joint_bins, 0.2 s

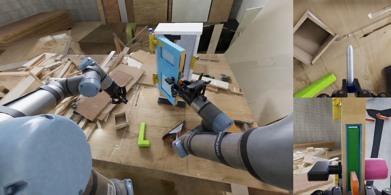R joints -51 -116 -126 63 88 0, 581 -11 300, 79 61 1, 61 -79 0, 25. L joints -67 -93 -111 -70 69 317, 520 280 174, 9 -34 -93, 91 -36 22, 15. Camera 73 6 734, 65 19 -74, 17 -98 -10

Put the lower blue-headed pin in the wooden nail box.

128 128 128 128 128 128 1 118 132 103 163 166 150 0
